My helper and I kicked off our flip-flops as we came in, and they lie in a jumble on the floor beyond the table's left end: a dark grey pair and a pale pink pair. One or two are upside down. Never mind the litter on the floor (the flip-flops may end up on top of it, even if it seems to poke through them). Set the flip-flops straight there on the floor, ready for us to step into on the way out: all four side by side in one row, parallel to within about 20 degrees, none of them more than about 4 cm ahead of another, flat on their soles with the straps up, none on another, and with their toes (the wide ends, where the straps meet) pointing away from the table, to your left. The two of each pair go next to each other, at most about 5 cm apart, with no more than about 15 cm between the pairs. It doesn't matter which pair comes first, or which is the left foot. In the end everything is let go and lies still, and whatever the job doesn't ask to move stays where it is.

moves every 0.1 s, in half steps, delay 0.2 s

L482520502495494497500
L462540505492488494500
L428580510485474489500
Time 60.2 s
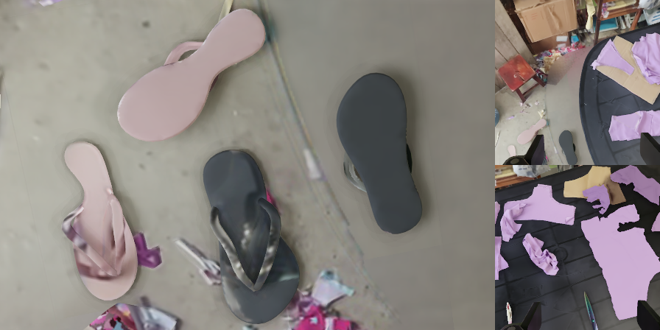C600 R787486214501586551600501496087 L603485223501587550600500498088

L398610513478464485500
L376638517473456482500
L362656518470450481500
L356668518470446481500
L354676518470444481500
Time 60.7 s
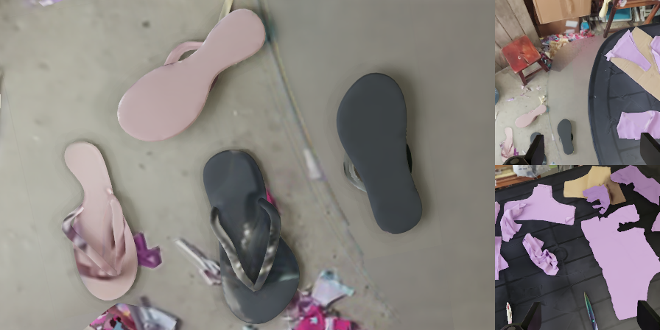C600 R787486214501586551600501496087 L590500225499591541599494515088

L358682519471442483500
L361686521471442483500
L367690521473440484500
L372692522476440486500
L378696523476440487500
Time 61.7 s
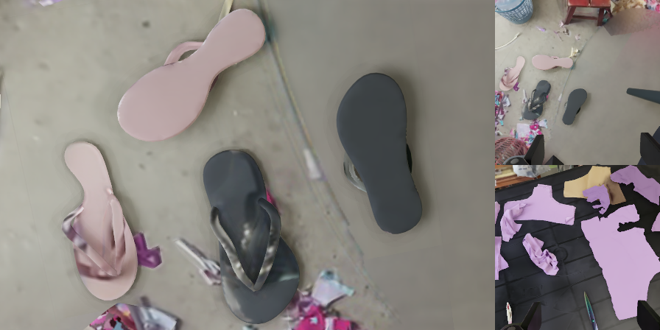C600 R787486214501586551600501496087 L551556232499599514570490571088

L408712527485440489500
L412714528487440491500
L421716528487440491500
L425718529489440490500
L431720530489440490500
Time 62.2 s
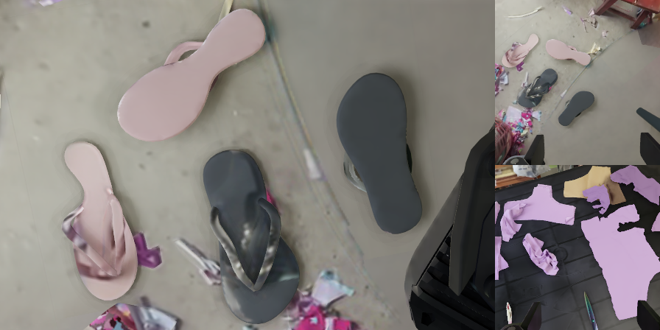C600 R787486214501586551600501496087 L537587236502600506544493589088

L438722530491442490500
L444724531493442489500
L448726530493442489500
L454728530495442489500
L458728531495442489500
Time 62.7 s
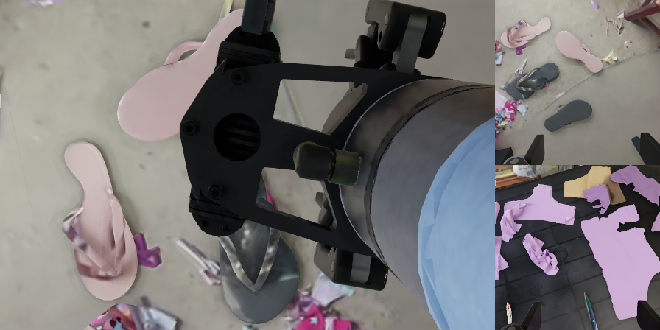C600 R787486214501586551600501496087 L527620241506600503515497599088

L463730532495444489500
L465730534495444489500
L467730533495444489500
L467730533495444487500
L467730531495444487500
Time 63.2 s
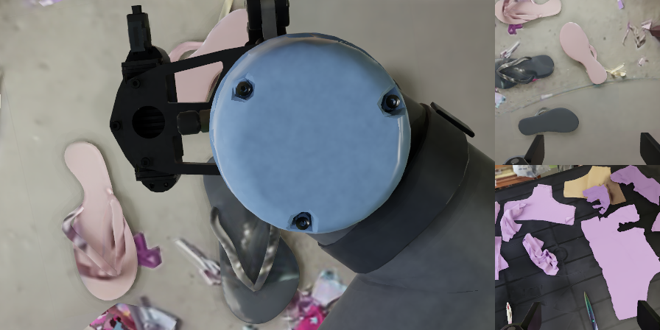C600 R787486214501586551600501496087 L521654246511599502485499599088

L467730531495444487500
L467728531495444487500
L469728531493444487500
L472712528493448487500
L476696527493452489500
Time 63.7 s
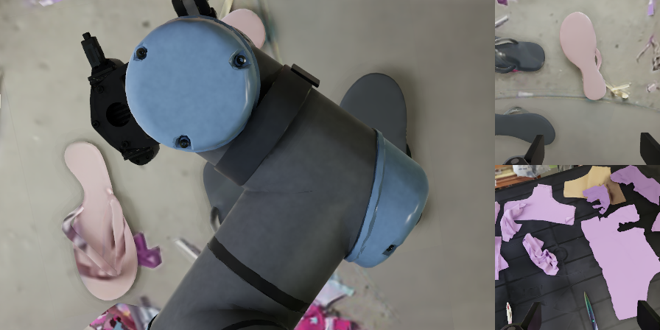C600 R787486214501586551600501496087 L515688251517599504457504590088

L481660521494462491500
L484630517494468493500
L490588511497478495500
L495556505497486497500
L499530502500492498500
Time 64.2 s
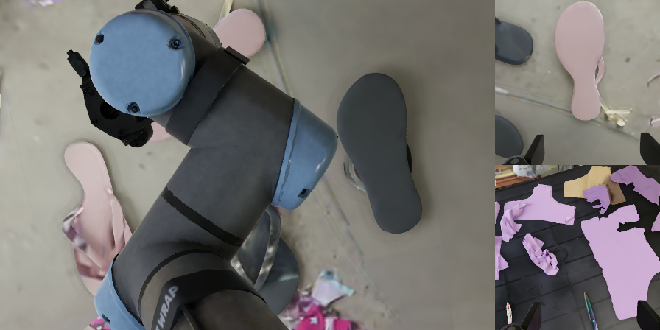C600 R787486214501586551600501496087 L512713254520598504440509579088

L500516500
L500508500
L500506500
hold
hold
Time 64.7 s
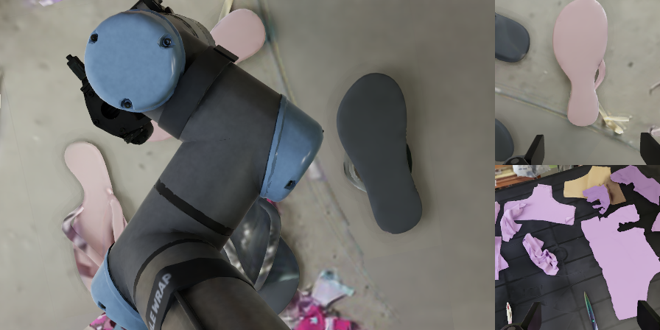C600 R787486214501586551600501496087 L511717255521598505437510577088

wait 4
L509520504
L518540506500500498500
L532580513497500497500
L548612519497498495500
L559642522496498493500
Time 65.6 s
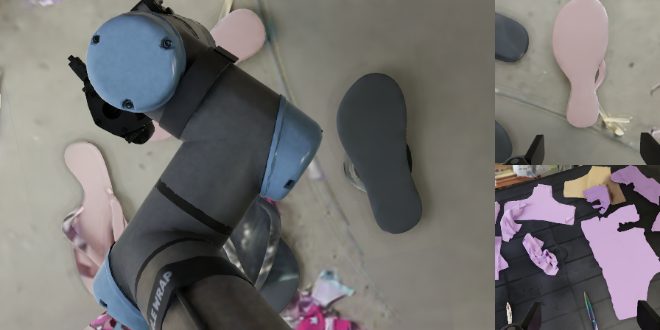C600 R787486214501586551600501496087 L512720255521598505437510577088

L568662526496496493500
L568666522496496493500
L565662521497496495500
L553640513
L544620510
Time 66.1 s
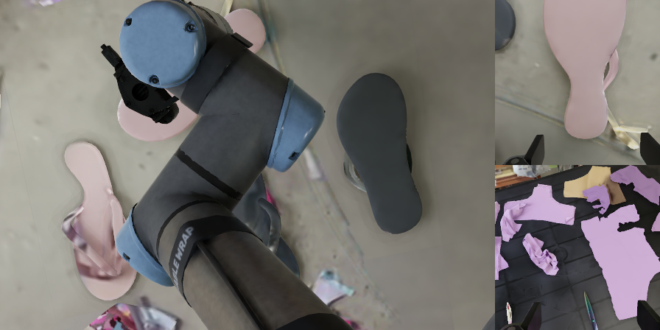C600 R787486214501586551600501496087 L521743259524597503436514576088

L533592506
L526570504
L517546502500500498460
L513530501500500498460
L508516500500500498460
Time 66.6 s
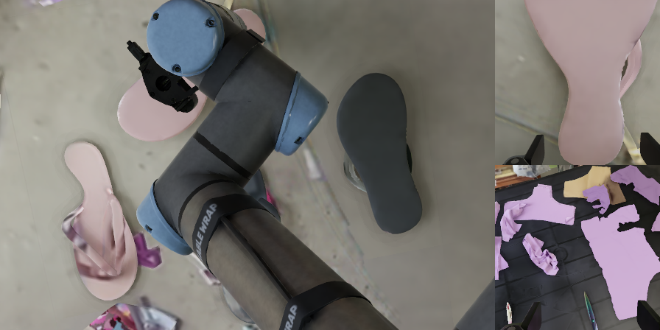C600 R787486214501586551600501496087 L526758260525597503435515575088

L504508501
L504504499500500500460
L502502500500500500460
L502502500500500500460
L502502500500500500460
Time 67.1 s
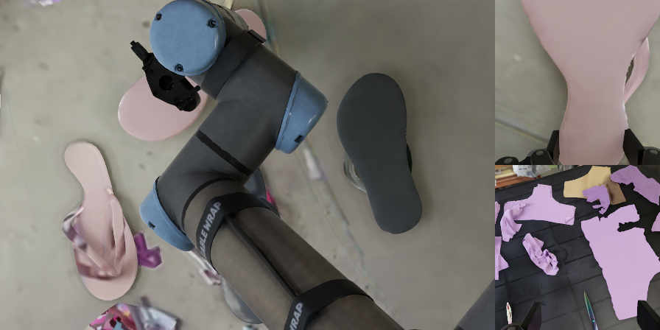C600 R787486214501586551600501496087 L527760260526597503435515575062

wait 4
L498478499
L495458497
L482436484503520503490
L464418474506538507490
L448430457509562510490
L439448445509580512490
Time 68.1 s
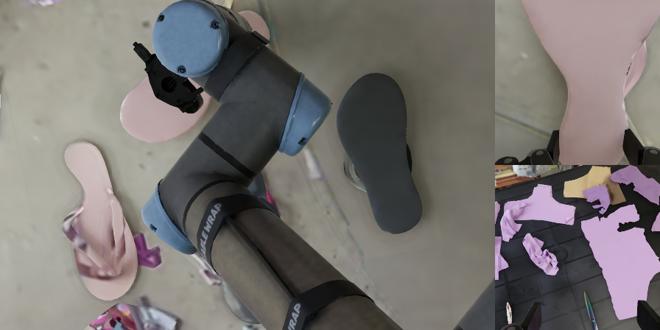C600 R787486214501586551600501496087 L527756259526597502438515577062

L431468439509592512490
L428482436509598512490
L428490436507602511490
L426494436506604509490
L426496436506604507490
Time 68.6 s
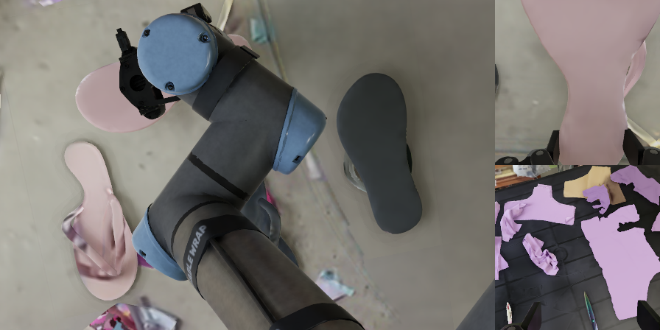C600 R787486214501586551600501496087 L518750250520598497477508597062

L426498434504606507490
L426498434503606505490
L427498434501606504490
L427500434499606502490
L429500431498606500490
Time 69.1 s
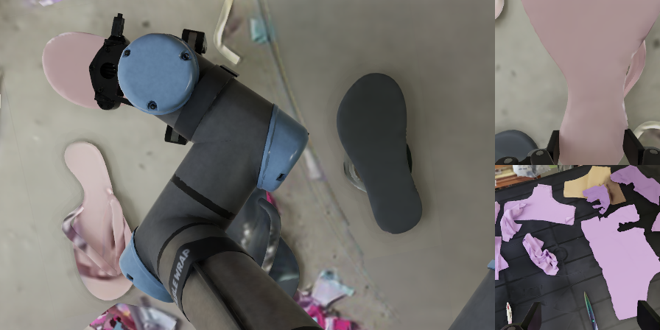C600 R787486214501586551600501496087 L508750240513599490531505595062

L431502431496604499490
L431502433495604497490
L437512438493596498490
L442522442493586498490
L456534457495564497490
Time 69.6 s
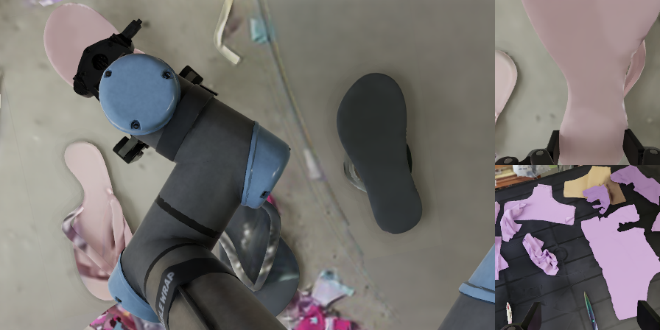C600 R787486214501586551600501496087 L498751230506598484576506565062

L470542471496544499490
L481534482498526499490
L489524488498514500490
L494514493500506500490
L495506495
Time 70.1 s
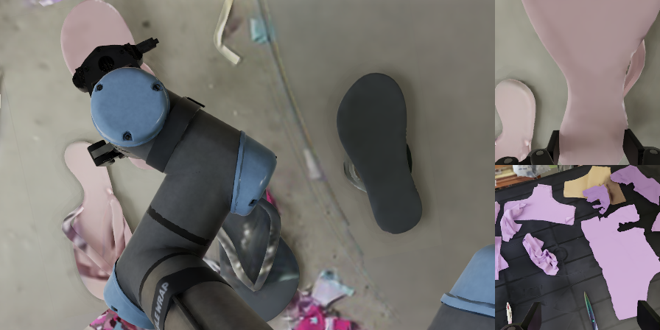C600 R787486214501586551600501496087 L493756225502598480591506542062

L497502497
L495500497
hold
hold
hold
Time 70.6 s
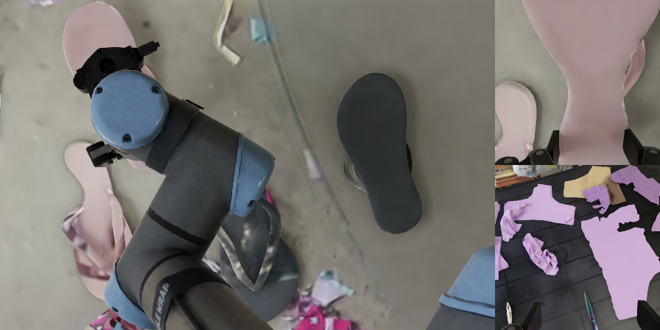C600 R787486214501586551600501496087 L493757225502598480591506541062

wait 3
L502512501
L502526501
L502534501
L502536500
L502528500498500500524
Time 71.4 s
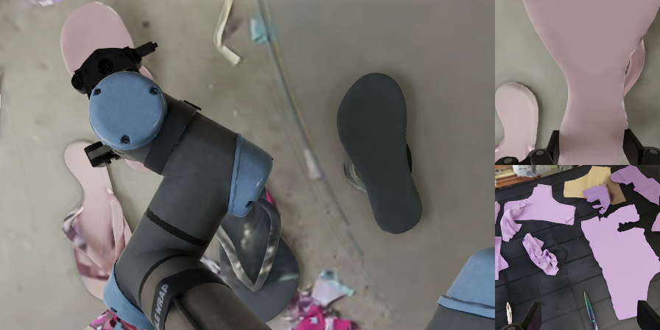C600 R787486214501586551600501496087 L492758225502598481591506541062

L502520500498500500524
L504512499498500499524
L504508499500500498524
L504504499500500498519
hold
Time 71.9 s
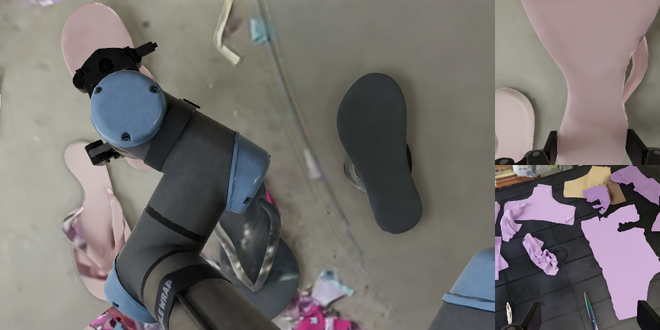C600 R787486214501586551600501496087 L492762225502598480591507541084

hold
hold
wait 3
L502472501
L503446503500502502500
L529414484502514501486
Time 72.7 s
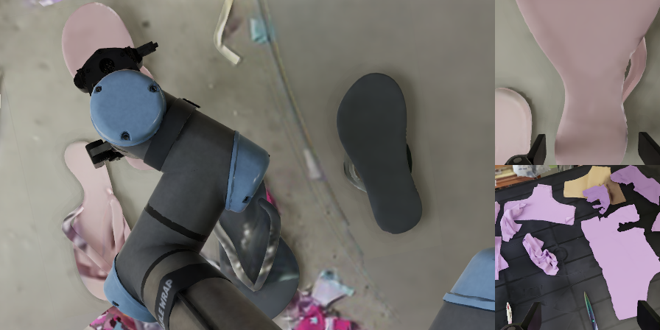C600 R787486214501586551600501496087 L493762225503598480591506541085

L551390466505526503486
L592396433507544504471
L623406407507556504471
L644418385508564506475
L656428374508568506476
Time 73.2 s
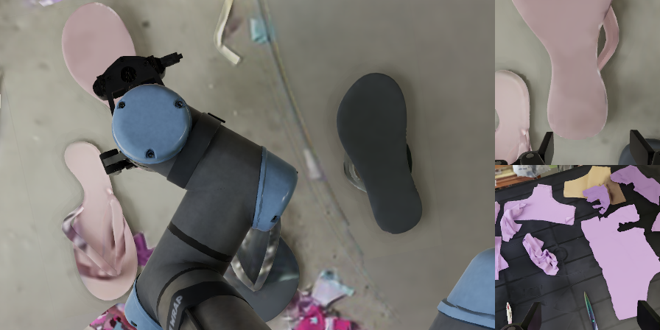C600 R787486214501586551600501496087 L501750219500598482595506529071

L661432370506570507484
L663436368506572507486
L650440377504568507492
L639446388504562507493
L611454410502550508500
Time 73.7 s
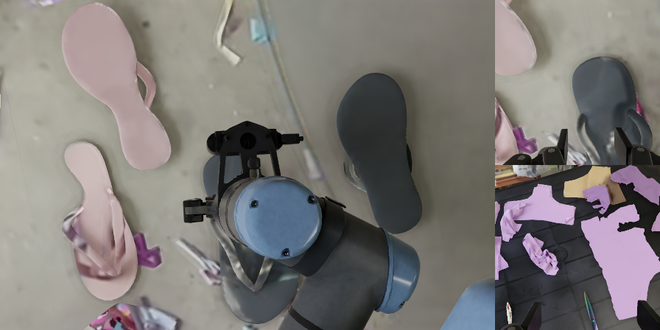C600 R787486214501586551600501496087 L525741200491599487599508494042

L592466425501540506500
L563476449501528504500
L540486469501518504500
L521492484500510502500
L510496491
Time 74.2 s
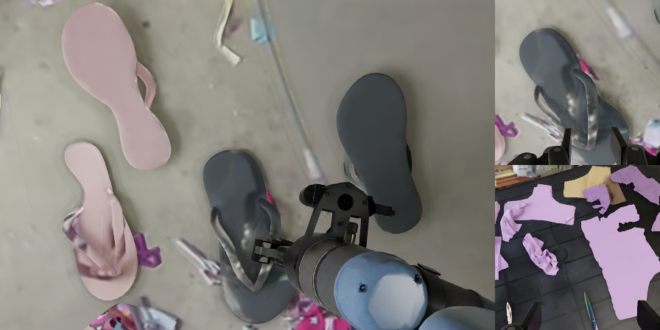C600 R787486214501586551600501496087 L540735188486599491595511472040

L505498497
hold
hold
hold
hold
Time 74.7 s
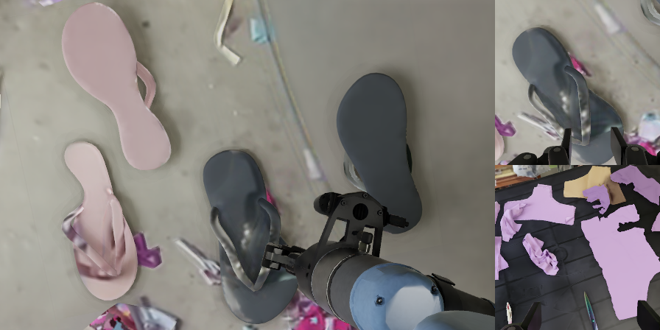C600 R787486214501586551600501496087 L541735187485598491595512470040

hold
L494524500498498500500
L488546501
L481582499498496499500
L477610498498494499500
L476614496
L478612493
L483592492
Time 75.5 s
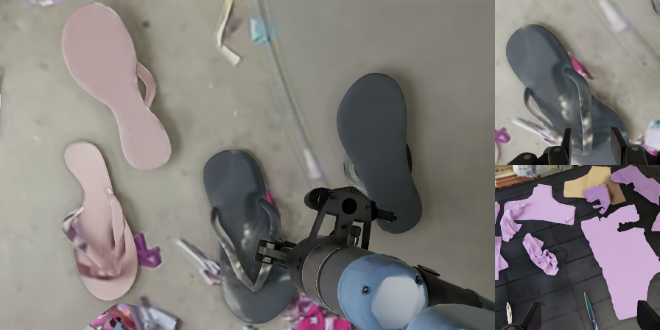C600 R787486214501586551600501496087 L539745187486598490595511471040

L488572493
L492548494500500500460
L495530495500500500460
L495518497500500500460
L498510499
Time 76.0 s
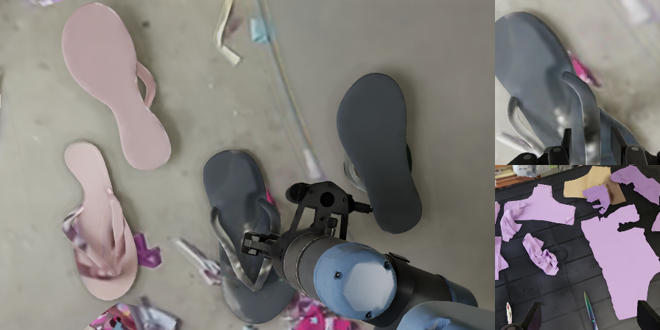C600 R787486214501586551600501496087 L537757186486598490595511472040

L498504500500500500476
L498502500500500500484
L498500500500500500484
L498500500500500500484
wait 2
L500476506
L501452510
L503432543501520498490
L500418574503540495490
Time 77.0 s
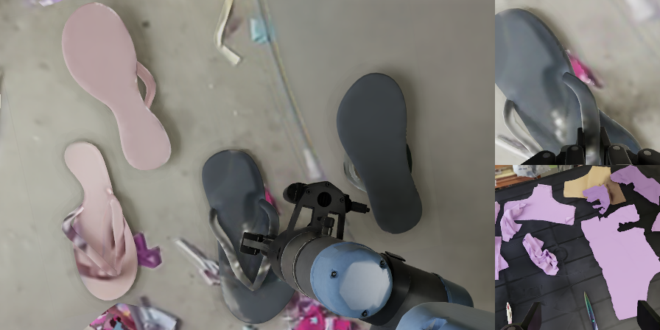C600 R787486214501586551600501496087 L537757186486599490595511472016

L502432607504566491490
L504452631505584488490
L506472645505598488490
L506484655508606490490
L505490660508610492490
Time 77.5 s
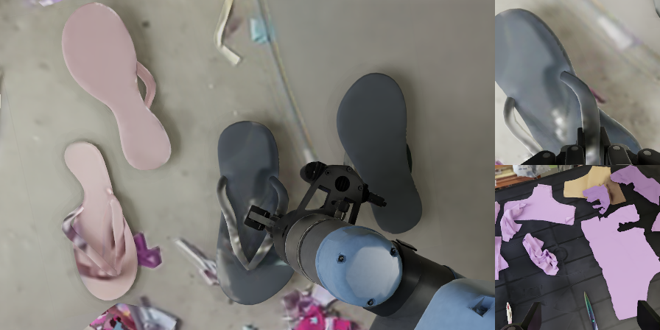C600 R787486214501586551600501496087 L538748199488599495584507447016

L506492662511612493490
L506494663511612495490
L506494663512612497490
L506496663513612501490
L506496663513612503490
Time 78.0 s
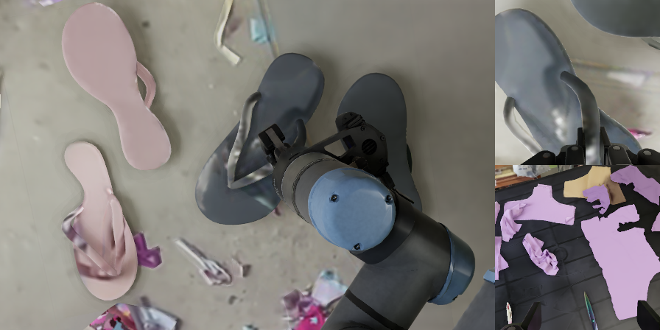C600 R787486214501586551600501496087 L539747223493600506542508409016

L506496663516612506490
L506494662517610508490
L506496647517600508490
L511500633515592509490
L509512601512570507490
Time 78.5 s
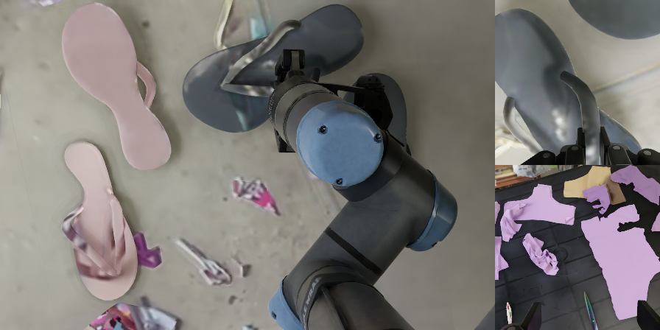C600 R787486214501586551600501496087 L539747247497599516485516402016

L509526574508552506490
L505524546505532503490
L504520526502518501490
L503512514502510501490
L504506507
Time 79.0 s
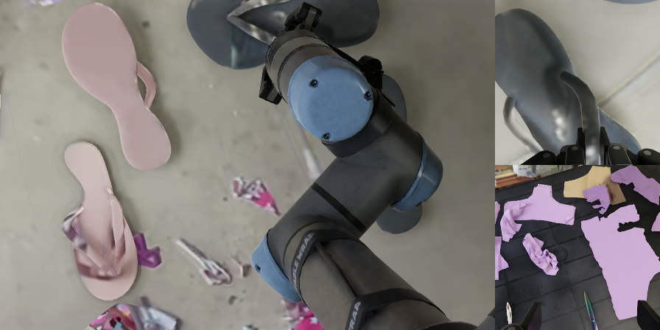C600 R787486214501586551600501496087 L540749259500598522456519412016

L503504503
hold
hold
hold
hold
